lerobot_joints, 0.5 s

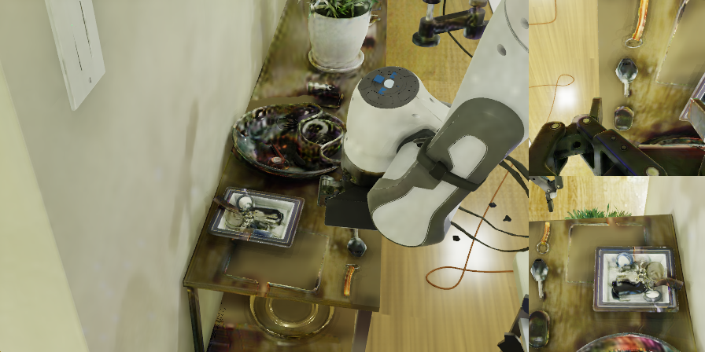R joints 44 25 -64 -149 9 169 63, 414 -251 136, 2 -37 -93, 100 3 1, 80. Camera 448 501 803, 13 -77 -62, -99 -17 0
{"j1.pos": 44.2, "j2.pos": 24.9, "j3.pos": -64.0, "j4.pos": -149.0, "j5.pos": 9.0, "j6.pos": 168.6, "j7.pos": 63.1, "grip.pos": 91}

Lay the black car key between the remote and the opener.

{"j1.pos": 43.5, "j2.pos": 24.4, "j3.pos": -64.5, "j4.pos": -149.2, "j5.pos": 7.0, "j6.pos": 169.3, "j7.pos": 63.6, "grip.pos": 91}
